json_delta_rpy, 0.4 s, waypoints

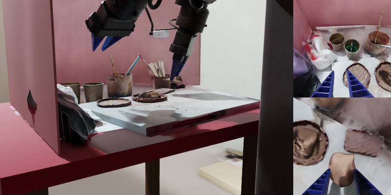R 395 -55 77, 32 20 -93, 53 -85 0, 42. L 383 227 182, 82 -4 -58, -5 -100 0, 26. Camera -396 696 215, 76 -62 -18, -63 -78 0

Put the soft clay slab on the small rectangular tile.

{"right": {"position": {"x": 69.2, "y": -19.9, "z": -11.0}, "rotation": {"roll": 0.1, "pitch": -0.4, "yaw": -21.2}, "grip": 0.34}, "left": {"position": {"x": 0.1, "y": -0.2, "z": 0.1}, "rotation": {"roll": 0.0, "pitch": 0.0, "yaw": -0.1}, "grip": 0.26}}
